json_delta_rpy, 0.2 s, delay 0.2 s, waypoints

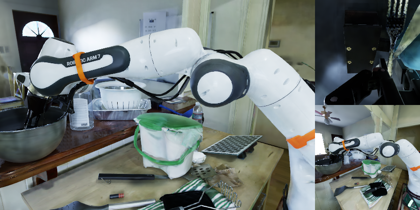R 749 443 225, 33 30 -89, -90 37 -21, 21. Camera 7 617 518, 64 -72 -27, -74 -67 2

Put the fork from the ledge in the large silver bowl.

{"arm": {"position": {"x": -12.7, "y": -15.1, "z": 47.4}, "rotation": {"roll": 0.2, "pitch": 0.2, "yaw": 0.3}}}
